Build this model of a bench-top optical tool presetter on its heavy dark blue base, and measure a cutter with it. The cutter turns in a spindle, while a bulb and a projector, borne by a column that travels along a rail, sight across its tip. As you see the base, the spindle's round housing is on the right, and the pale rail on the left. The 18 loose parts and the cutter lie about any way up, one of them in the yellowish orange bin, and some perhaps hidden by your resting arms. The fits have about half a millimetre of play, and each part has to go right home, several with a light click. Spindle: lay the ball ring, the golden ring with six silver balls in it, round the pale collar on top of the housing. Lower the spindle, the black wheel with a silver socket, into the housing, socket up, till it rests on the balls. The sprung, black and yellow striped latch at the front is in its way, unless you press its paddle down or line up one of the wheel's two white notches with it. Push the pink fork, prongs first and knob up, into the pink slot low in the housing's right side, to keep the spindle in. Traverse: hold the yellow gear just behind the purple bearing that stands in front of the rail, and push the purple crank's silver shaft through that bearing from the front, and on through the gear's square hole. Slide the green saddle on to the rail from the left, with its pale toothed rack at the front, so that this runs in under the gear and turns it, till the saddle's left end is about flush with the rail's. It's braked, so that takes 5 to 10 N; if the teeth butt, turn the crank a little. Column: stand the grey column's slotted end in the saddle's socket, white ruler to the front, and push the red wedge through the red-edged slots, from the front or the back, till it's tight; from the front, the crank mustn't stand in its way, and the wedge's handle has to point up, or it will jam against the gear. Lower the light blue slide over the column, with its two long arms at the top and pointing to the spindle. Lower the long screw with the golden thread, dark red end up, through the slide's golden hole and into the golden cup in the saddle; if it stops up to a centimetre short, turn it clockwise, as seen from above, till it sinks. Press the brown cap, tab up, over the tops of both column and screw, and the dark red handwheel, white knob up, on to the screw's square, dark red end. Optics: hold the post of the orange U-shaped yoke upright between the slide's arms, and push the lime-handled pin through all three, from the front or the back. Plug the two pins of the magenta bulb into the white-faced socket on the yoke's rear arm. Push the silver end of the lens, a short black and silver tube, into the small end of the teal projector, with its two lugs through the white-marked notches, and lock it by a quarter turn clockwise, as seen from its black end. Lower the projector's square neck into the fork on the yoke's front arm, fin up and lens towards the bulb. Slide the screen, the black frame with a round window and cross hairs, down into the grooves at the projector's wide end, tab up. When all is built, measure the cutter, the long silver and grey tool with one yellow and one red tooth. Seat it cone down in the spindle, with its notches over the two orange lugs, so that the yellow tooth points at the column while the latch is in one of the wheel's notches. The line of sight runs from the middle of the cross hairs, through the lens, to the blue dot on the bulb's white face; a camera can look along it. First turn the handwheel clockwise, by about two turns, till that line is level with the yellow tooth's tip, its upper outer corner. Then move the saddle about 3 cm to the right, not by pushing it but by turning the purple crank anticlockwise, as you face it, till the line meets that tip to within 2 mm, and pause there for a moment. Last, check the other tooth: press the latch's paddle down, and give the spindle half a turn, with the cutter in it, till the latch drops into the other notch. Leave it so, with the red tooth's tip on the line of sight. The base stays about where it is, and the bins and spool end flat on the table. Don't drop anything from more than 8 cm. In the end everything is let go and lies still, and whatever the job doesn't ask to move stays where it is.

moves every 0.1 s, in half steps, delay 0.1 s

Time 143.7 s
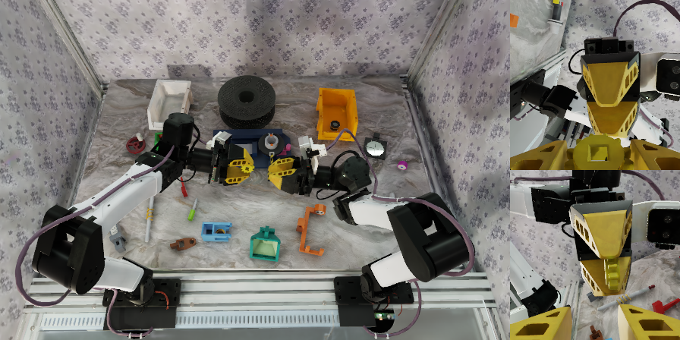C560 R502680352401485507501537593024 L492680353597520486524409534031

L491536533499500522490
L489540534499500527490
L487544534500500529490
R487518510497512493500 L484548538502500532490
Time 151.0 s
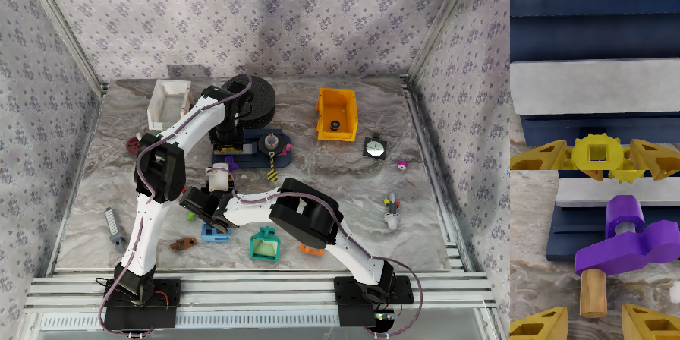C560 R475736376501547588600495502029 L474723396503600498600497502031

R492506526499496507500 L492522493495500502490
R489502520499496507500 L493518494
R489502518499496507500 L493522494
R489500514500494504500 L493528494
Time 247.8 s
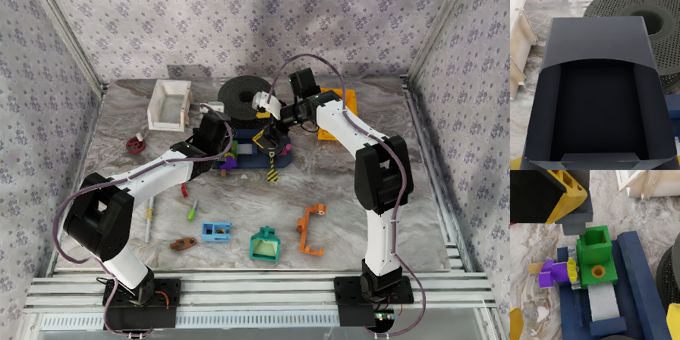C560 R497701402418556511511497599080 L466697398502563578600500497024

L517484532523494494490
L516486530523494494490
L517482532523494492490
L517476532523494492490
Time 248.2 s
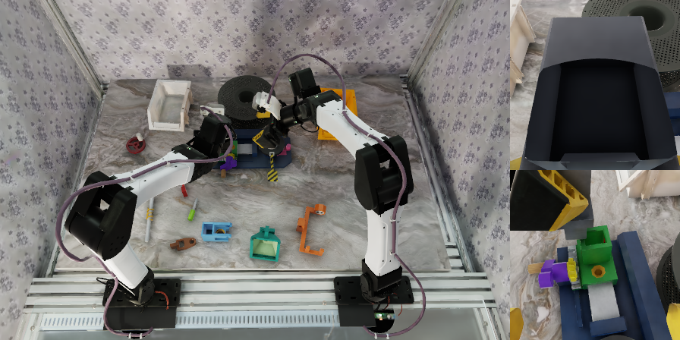C560 R497701402418556511511497599080 L466700398502562578600500497024

L516476530521494493490
L516474530519494494490
L515476528519494494490
L515476528519494494490
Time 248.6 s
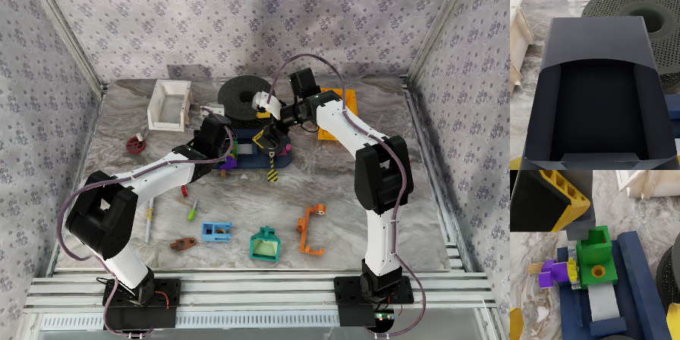C560 R497701402418556511511497599080 L466700399503562579600500497024

L515476528519494494490
L514474526519494494490
L512476521515496495490
L510476517513496494490
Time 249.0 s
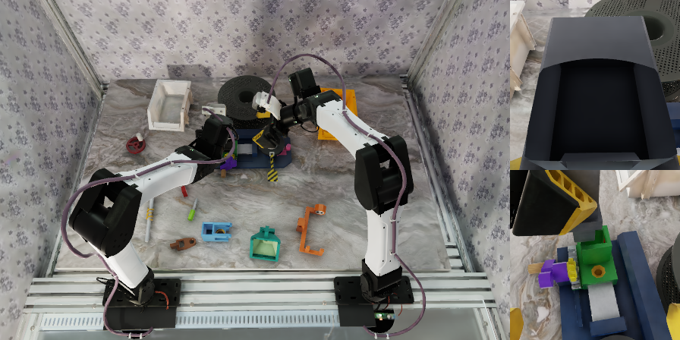C560 R497701402418556511511497599080 L467700401501558581600500499024

L507476515510498493490
L505476511508498494490
L506478508506500495490
L505480506505500496490
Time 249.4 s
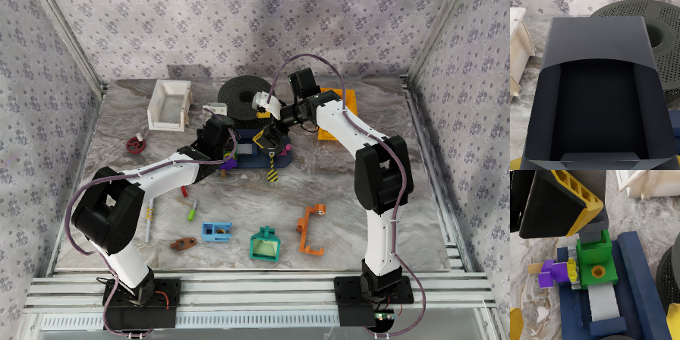C560 R497701402418556511511496599080 L468699401501556583600499499024

L504484505
L502486504
L501492502
L500496500
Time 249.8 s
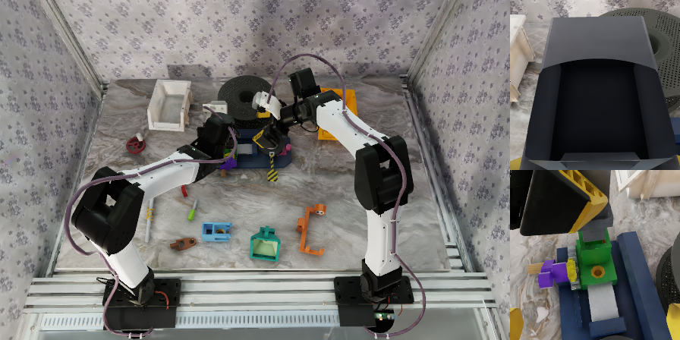C560 R497701402418555512511496599080 L468697402502555583600498499024

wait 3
L498502501497500499490
L495506502496498500490
L494510505493498499490
L491516504491498500490
L491524500490498502490
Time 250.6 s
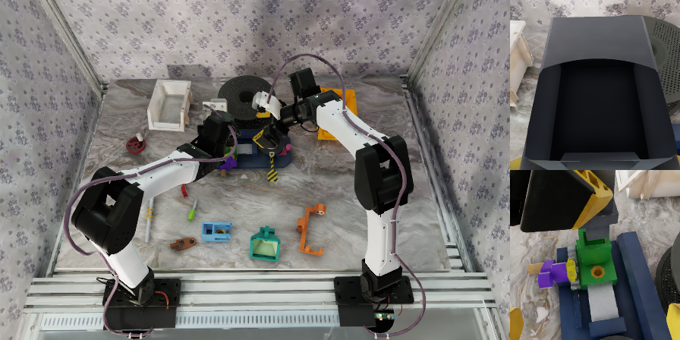C560 R497701402418555512511496599080 L469695403502553585600496500024

L492530497488498503490
L491534495486500504490
L491532495489500505490
L491532495489500505490
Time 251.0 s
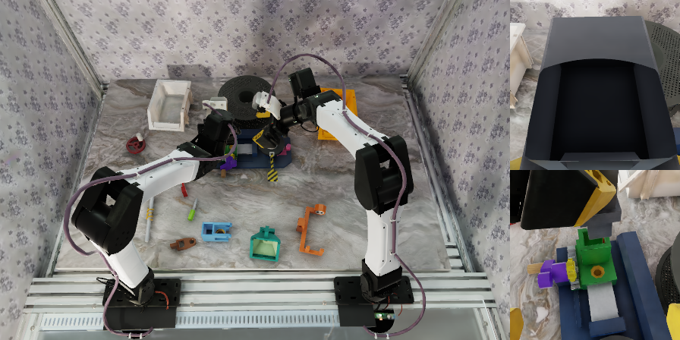C560 R497701402418555512511496599080 L469695403502554584600496500024

L492530497489500505490
L494522496493500503490
L495512498
hold
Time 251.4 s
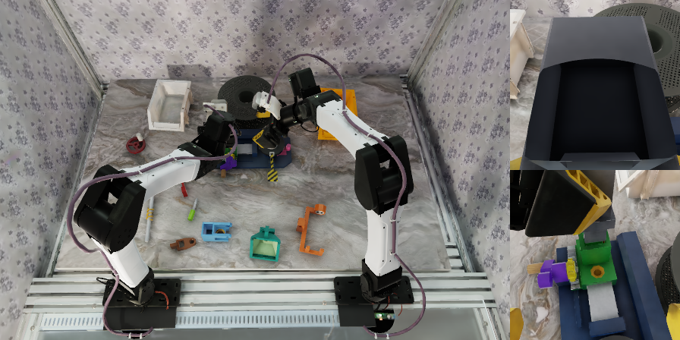C560 R497701402418555512511496599080 L468699403501558582600498501024

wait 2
L499502498
L497504499
L497506499
L497508499
L499510498
L501512497
L501512497
L501512497
L501512497
L501512497
L501510497
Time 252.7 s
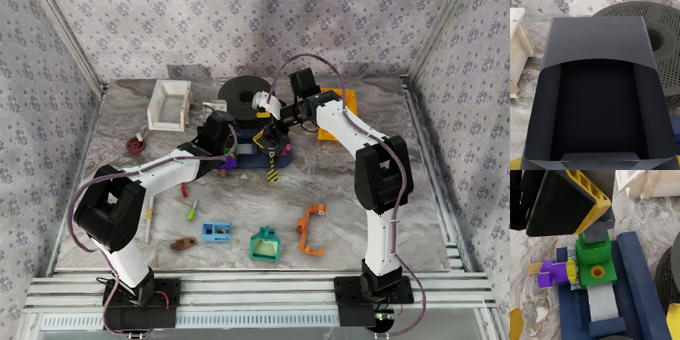C560 R497701402418555512511496599080 L468699403501558582600498500024

L502508499
hold
hold
hold
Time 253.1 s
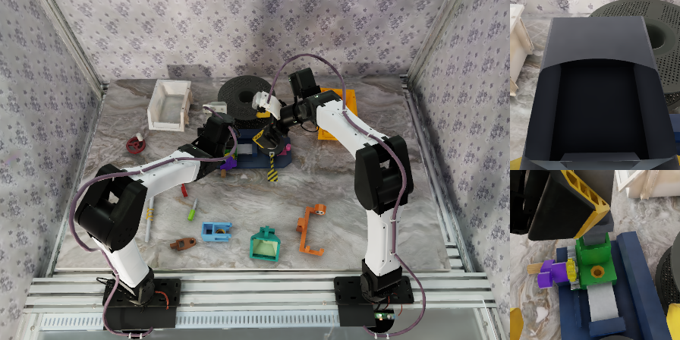C560 R497701402418555512511496599080 L468701403501558582600498500024

hold
L500500500
L498504501
L498506501
L500508500
L500510500
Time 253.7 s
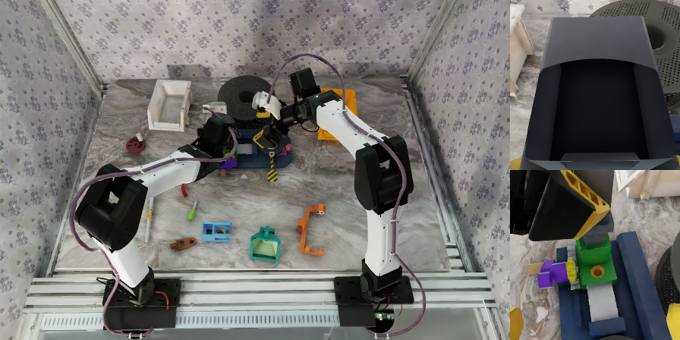C560 R497701402418555512511496599080 L468701403501557582600498501024

L500512500
L500512500
L502512499
L502512499
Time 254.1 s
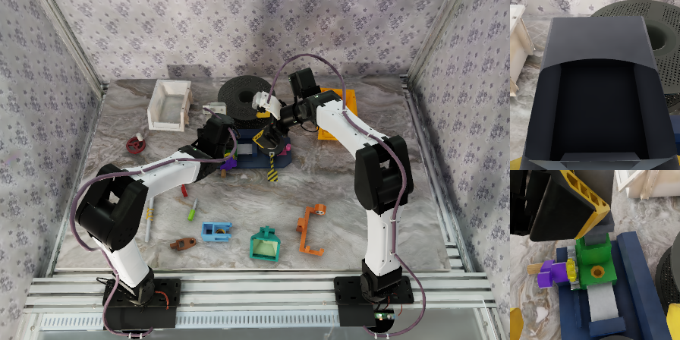C560 R497701402418555512511496599080 L467701403501557582600498501024

L502510499
hold
hold
hold
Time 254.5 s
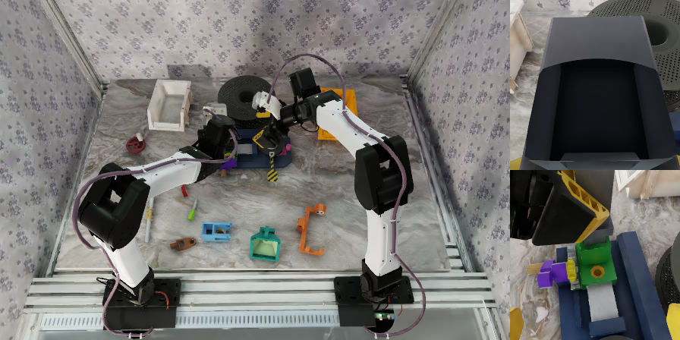C560 R497701402418555512511496599080 L467702403500557582600498501024

L500506500500500500508
L500514500
L500520500
L500522500
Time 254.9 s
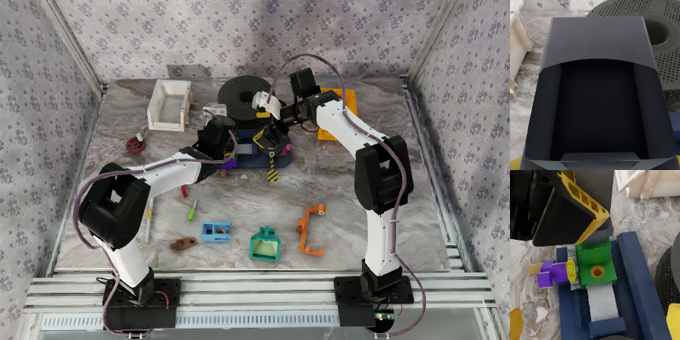C560 R497701402418555512511496599080 L467704403501557582600498501024

L500516500
L500514500
L500514500
L500516500
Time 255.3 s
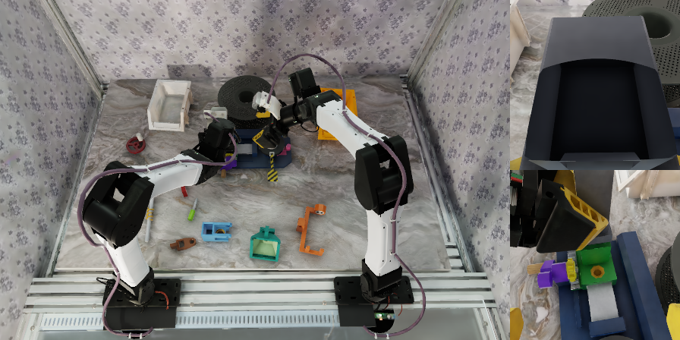C560 R497701402418555512511496599080 L467706403501557582600498501024

L498516501
L498512501
L500508500
L502504499
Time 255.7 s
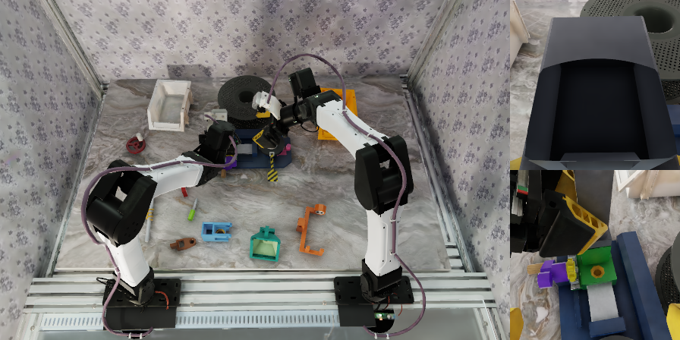C560 R497701402418555512511496599080 L467708403501557582600498501024

hold
L500504500
L498504501
L500504500
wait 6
L498504501498500501525
L498504501498500501525
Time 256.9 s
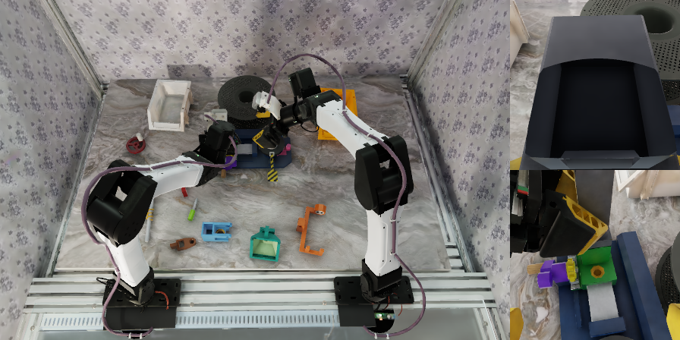C560 R497701402418555512511496599080 L468708403501557582600497501034

L499502498499500503514
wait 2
L497498499
L498492490
L498486481
L498478466
L497470451
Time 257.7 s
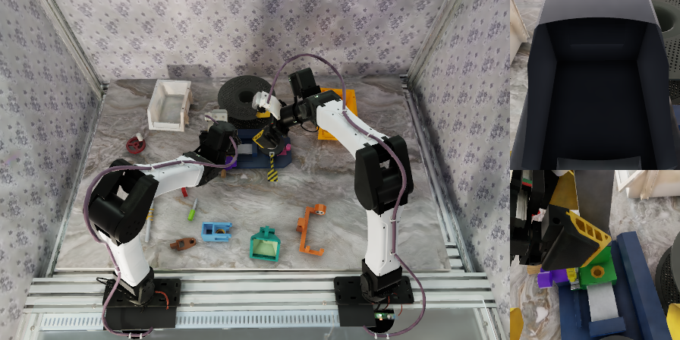C560 R497701402418555512511496599080 L467709403500557582600498501048

L498454437502500499500
L497444431
L481468430501494497500
L466498430498488501500
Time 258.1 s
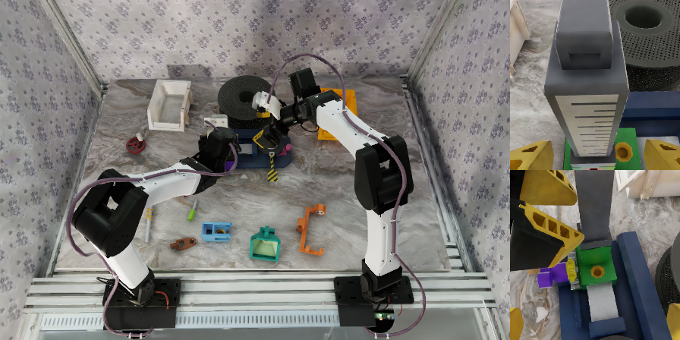C560 R497701402418555512511496599080 L468703394502555583600497500048

L451528426497484503500
L447536423497482503500
L448528425501482502500
L451514430505480498495
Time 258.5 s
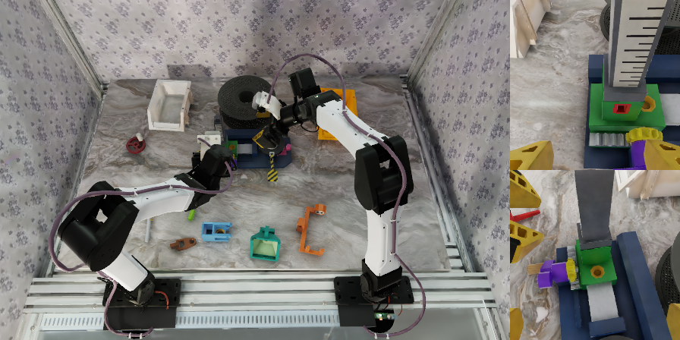C560 R497701402418555512511496599080 L461712382495559580600501506048

L452510434509480496495
L452512434509480496500
L452514434509480496500
L450514435511478495500
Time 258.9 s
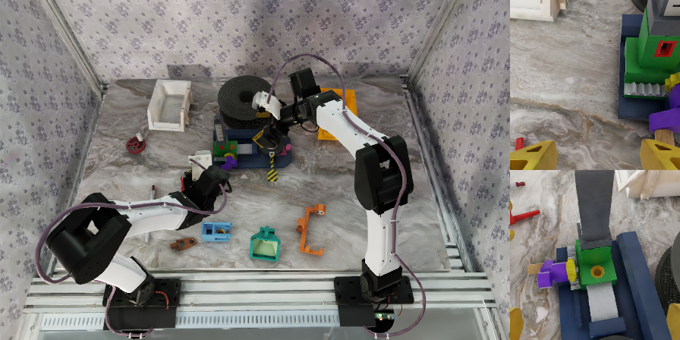C560 R497701402418555512511496599080 L454718371488559580599503513043

L452512438511478495500
L463502457509482496500
L466500465509484496494
L468502464507486497494
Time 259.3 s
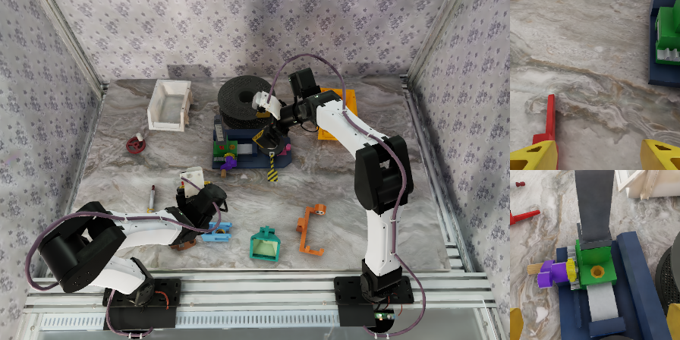C560 R497701402418555512511496599080 L449721363483557580598500521041

L467508460504488500500
L469506466503488501500
L471504469503490503500
L472506471502490504500
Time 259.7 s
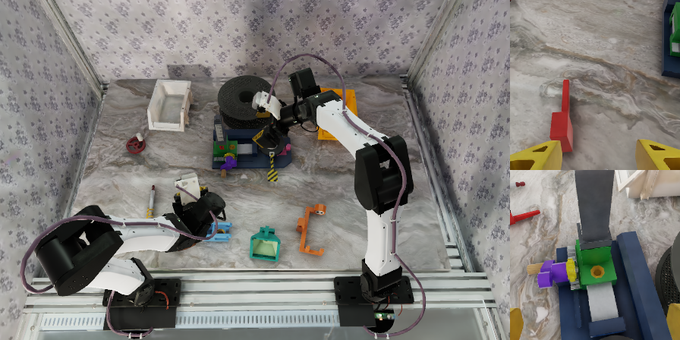C560 R497701402418555512511496599080 L447723359481556580597497525038

L473504475501492506500
L474502477501492506494
L474504477499494507494
L472506473499494507500
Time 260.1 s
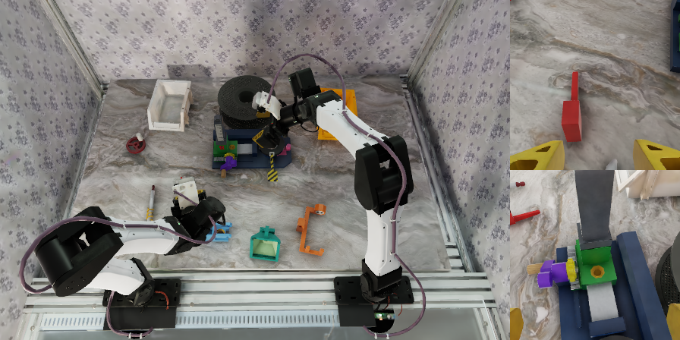C560 R497701402418555512511496599080 L446724357480556580596496527033

L472506473499494507500
L475502479500496509500
L477500484500496509500
L481496487500496509500
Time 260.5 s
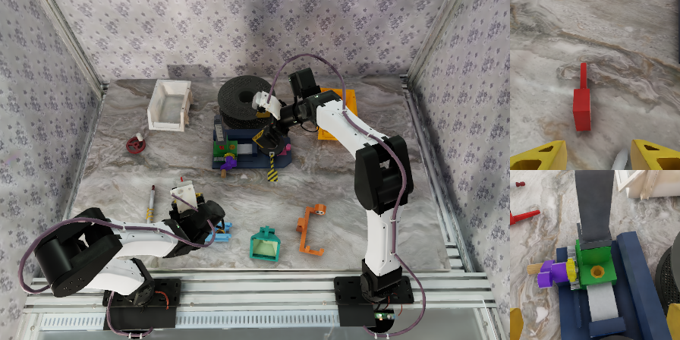C560 R497701402418555512511496599080 L444725355479556580596497528033

L483496488499496507500
L483496488499498507500
L483496488499498507500
L486496489499498507500
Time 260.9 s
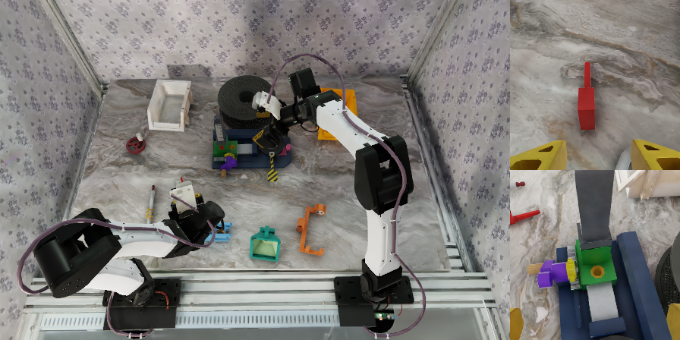C560 R497701402418555512511496599080 L444724354478556580596497529033

L488502492499498507500
L490504493498500505500
L495502498
hold
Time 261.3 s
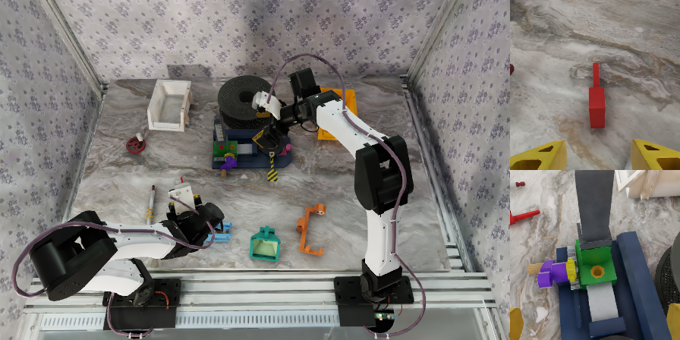C560 R497701402418555512511496599080 L442725353476556580596500529033

hold
hold
L496508520491498495500
L492516535486498493500
L497516537485500491500
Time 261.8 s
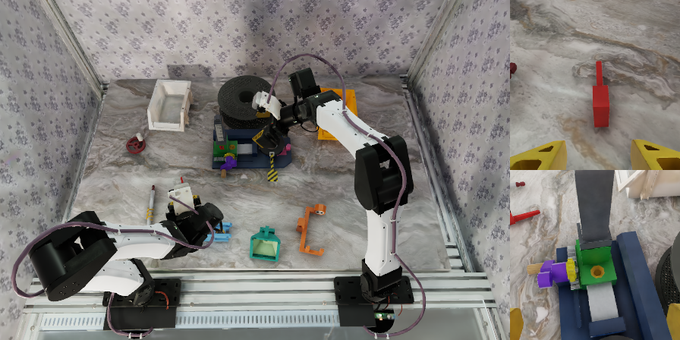C560 R497701402418555512511496599080 L439726354473557577595501532033

L512516541489506490500
L524514542492508488500
L525512546497508488500
L528504542499508487500
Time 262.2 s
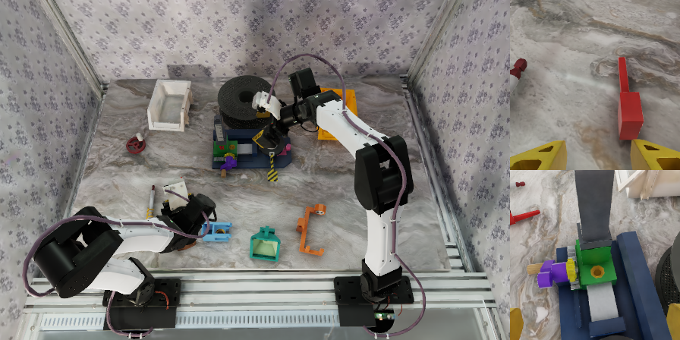C560 R497701402418555512511496599080 L436729357472563573594504533033

L530500541503508488500
L528498542505506487500
L525500541504506489500
L526498537504506489500
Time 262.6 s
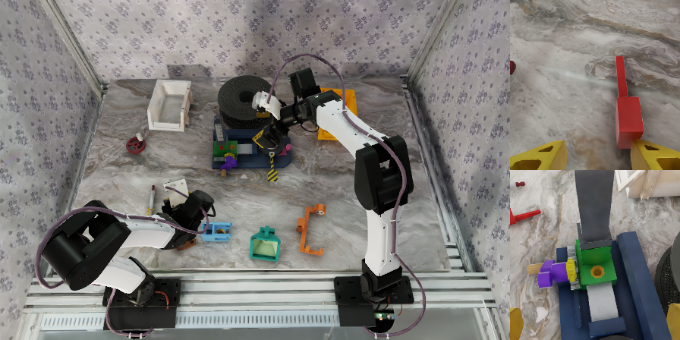C560 R497701402418555512511496599080 L436731359473564572595504532033

L526496539506506489500
L525498539506506489500
L523496536506504489500
L526494532506506489500
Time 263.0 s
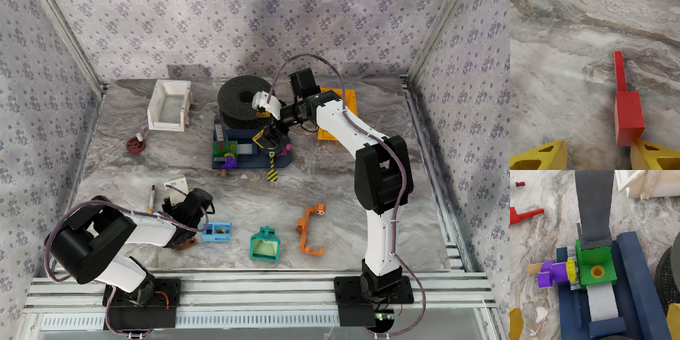C560 R497701402418555512511496599080 L436732361473564572595503532033

L527492530506506489484
L526492528506504489484
L523494527504504489492
L522494525505504491500
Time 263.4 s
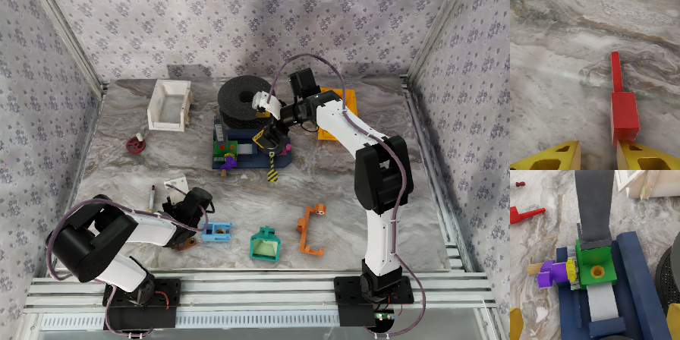C560 R497701402418555512511496599080 L437732362475564573595502531017

L519494522503504492500
L513494514504502494500
L508496507501502497483
L503500503500500500483
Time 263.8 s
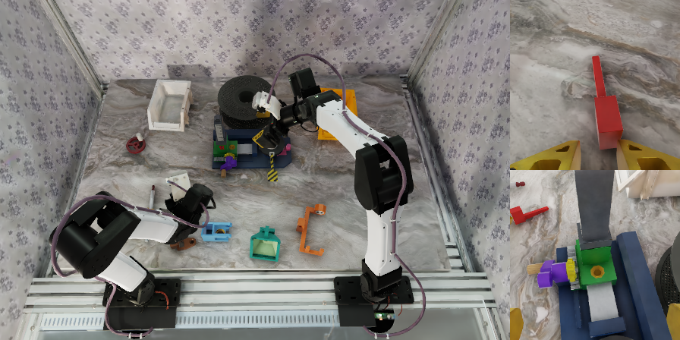C560 R497701402418555512511496599080 L439731364478563574595498530004

hold
hold
hold
hold
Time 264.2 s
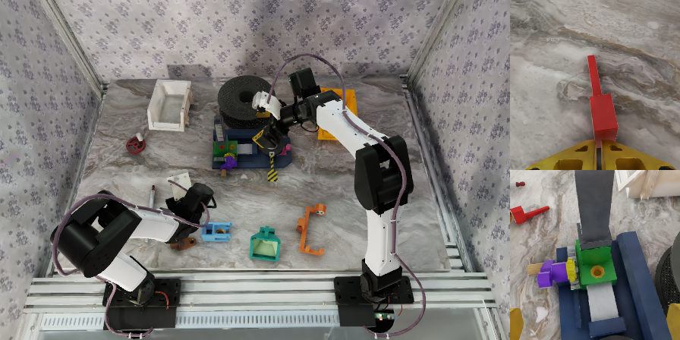C560 R497701402418555512511496599080 L440731365478563574595498530000

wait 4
L497500499
L498500501
L498500501501500502532
L498500501501500502532
L498500501501500502520
hold
hold
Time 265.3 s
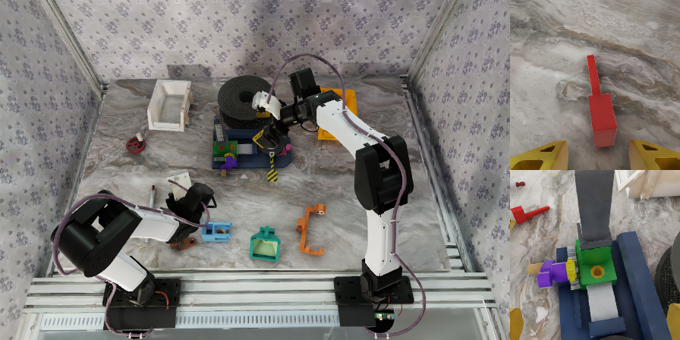C560 R497701402418555512511496599080 L440731365478563574595498530031

hold
L504490485
L511478471
L511470457
L511462451
L505464447
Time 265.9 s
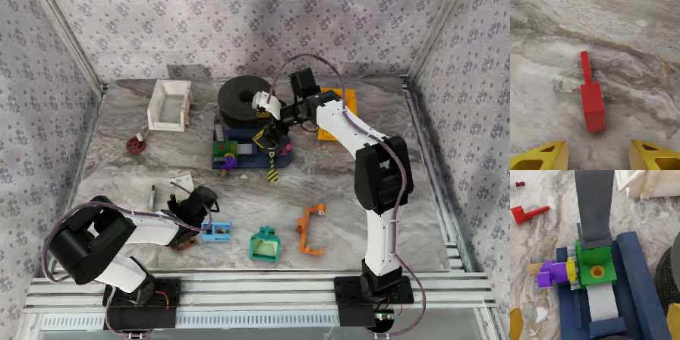C560 R497701402418555512511496599080 L443728361480562576596498528031

L499468445496494502500
L494480459496494502500
L486490474496492502500
L484498483496492502500
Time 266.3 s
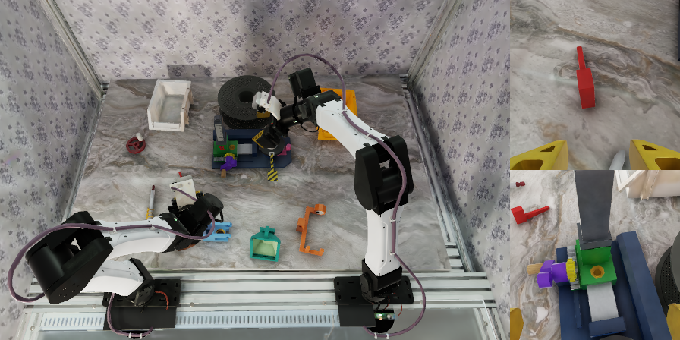C560 R497701402418555512511496599080 L444724356480563575596498528031

L488496488
L492492493
L495492494
L498492496
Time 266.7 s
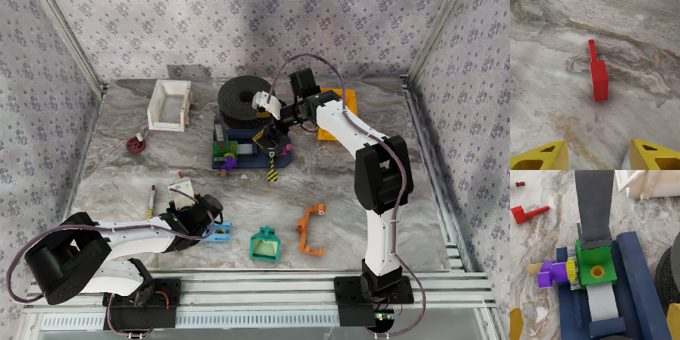C560 R497701402418555512511496599080 L443724354477564574595499530031

L500494496
hold
hold
hold
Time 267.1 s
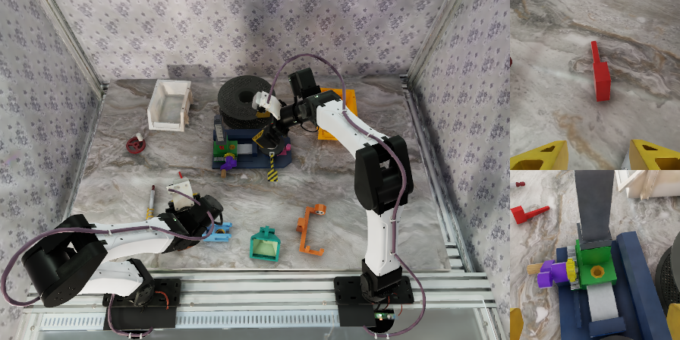C560 R497701402418555512511496599080 L443724354477563574595498531031

hold
hold
L501504513504494500500
L501506522507490501500
L501508522507490501500
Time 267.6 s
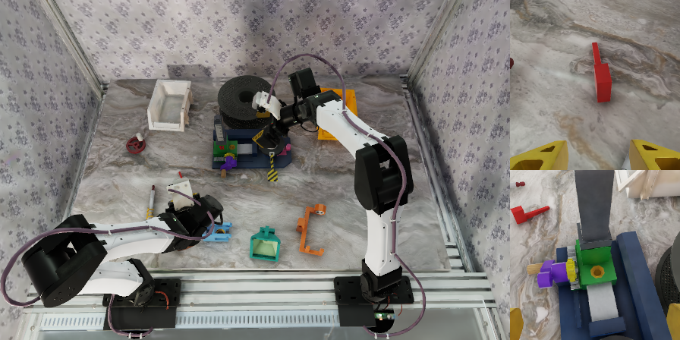C560 R497701402418556512511496599080 L443724355475562574595500532031

L499510522508488499500
L500508524509488496500
L501508526512488497500
L499508522509490496500
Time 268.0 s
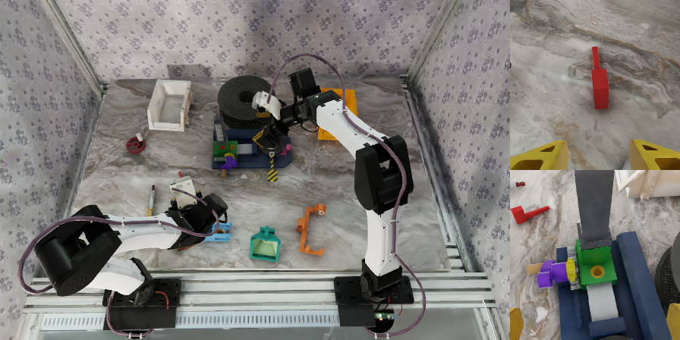C560 R497701402418556512511496599080 L443725357472561575594499535031

L497508521509488496500
L496510524509488496500
L496512524510486498500
L495512518508490499500
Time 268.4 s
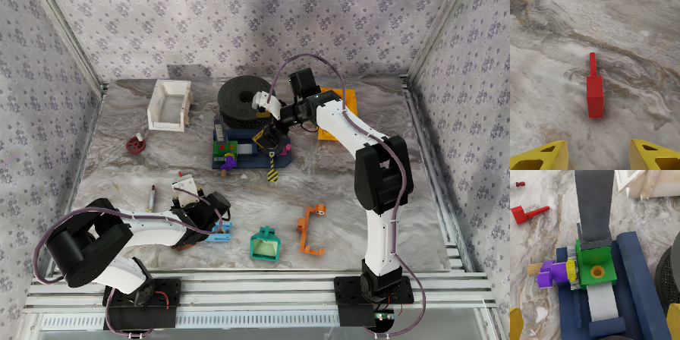C560 R497701402418556512511496599080 L444726359470558575592498539031

L495506513507492497500
L494504511505494498500
L493506510504494498500
L493506508
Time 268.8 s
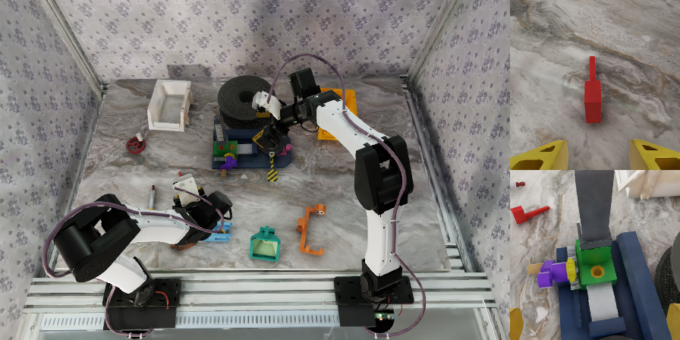C560 R497701402418555512511496599080 L444726359469557576592497540031

L494508507
L494508505
L497504503
hold
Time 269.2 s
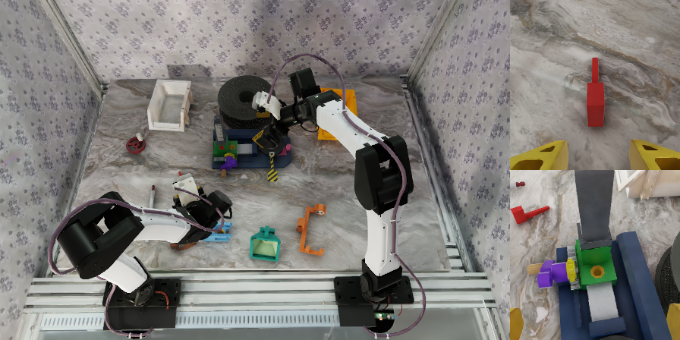C560 R497701402418556512511496599080 L443727360467556576591496542031

hold
hold
hold
L491512513490502498500
L485520525484502499500
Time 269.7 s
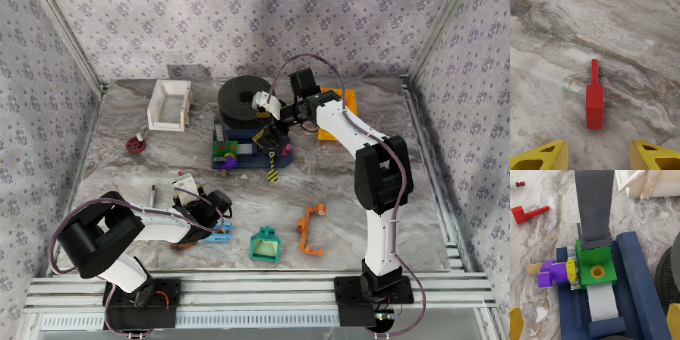C560 R497701402418556512511496599080 L443727361467556576590495543031

L490522526481506498500
L504524524483512497500
L512522521488514497500
L512522521489512496500
